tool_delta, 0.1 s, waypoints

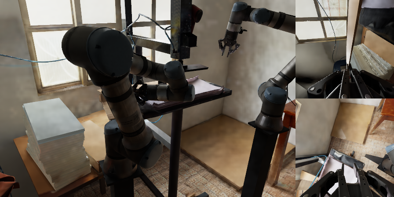R 516 278 1436, -4 96 28, 80 20 -57, 32. L -94 380 1000, -89 15 43, 10 99 -14, 4. Camera 824, 0 38 92, 100 0 0

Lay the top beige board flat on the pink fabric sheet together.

R458499491498505534499 L500499500501500500496
